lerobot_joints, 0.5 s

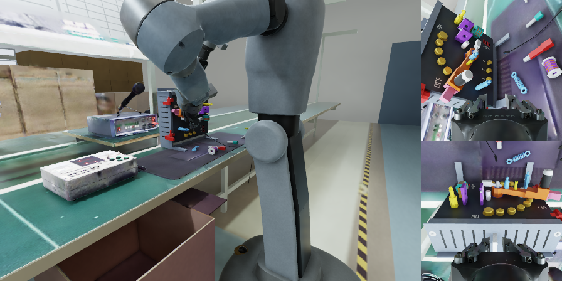R joints 81 58 -101 117 -6 12 -53, 495 -102 335, 51 1 -86, -3 100 0, 22. L joints 60 -19 12 -134 12 20 10, 369 75 142, 61 -58 -54, -67 -2 -74, 34. Camera -273 801 309, 57 -79 -24, -81 -59 0
{"right_j1.pos": 81.1, "right_j2.pos": 57.7, "right_j3.pos": -101.2, "right_j4.pos": 116.8, "right_j5.pos": -5.9, "right_j6.pos": 11.8, "right_j7.pos": -53.1, "right_grip.pos": 21, "left_j1.pos": 59.6, "left_j2.pos": -18.7, "left_j3.pos": 12.0, "left_j4.pos": -133.7, "left_j5.pos": 11.7, "left_j6.pos": 20.1, "left_j7.pos": 10.0, "left_grip.pos": 33}

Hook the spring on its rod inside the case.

{"right_j1.pos": 81.1, "right_j2.pos": 57.7, "right_j3.pos": -101.2, "right_j4.pos": 116.8, "right_j5.pos": -5.9, "right_j6.pos": 11.8, "right_j7.pos": -53.1, "right_grip.pos": 22, "left_j1.pos": 58.4, "left_j2.pos": -26.4, "left_j3.pos": 8.6, "left_j4.pos": -127.8, "left_j5.pos": -4.9, "left_j6.pos": 25.2, "left_j7.pos": 18.7, "left_grip.pos": 34}
